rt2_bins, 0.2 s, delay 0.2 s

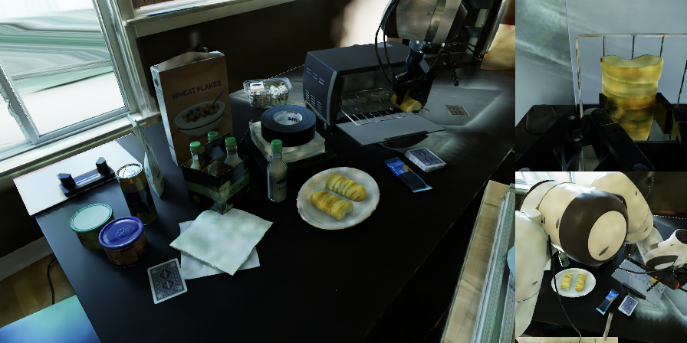R 394 -527 100, 11 -9 -99, 60 80 0, 46. Camera 177 511 545, 51 -62 -59, -80 -60 -4

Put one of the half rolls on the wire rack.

0 128 128 128 128 128 129 72
